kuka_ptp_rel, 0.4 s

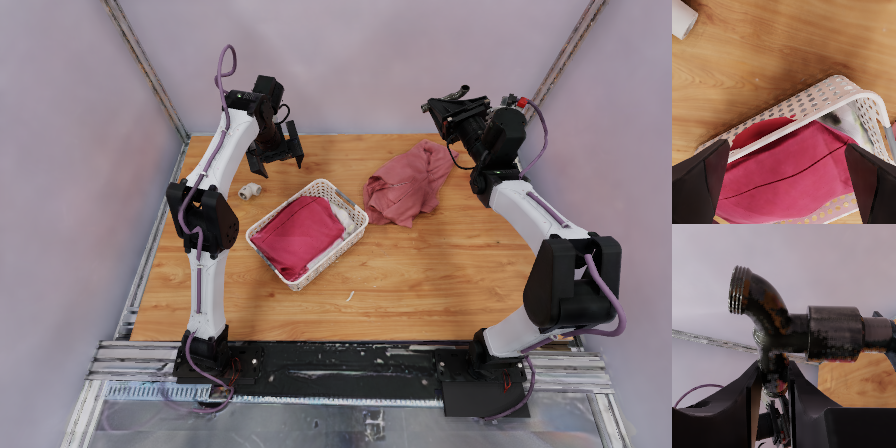R joints 4 93 67 28 -14 74, 504 -196 342, 95 30 5, 13 -25 -96, 19. L joints -14 130 135 -75 -3 -31, 469 180 168, 33 -3 -94, 28 -95 13, 87. Camera -115 12 855, 51 2 -86, 2 -100 -2

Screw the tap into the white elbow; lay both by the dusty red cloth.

R: PTP_REL {A1 -0.29, A2 0.89, A3 -4.31, A4 10.91, A5 -1.25, A6 7.75}
R: GRIP(0.0)
L: PTP_REL {A1 5.05, A2 1.71, A3 0.36, A4 0.13, A5 0.62, A6 -5.16}
L: GRIP(88.0)
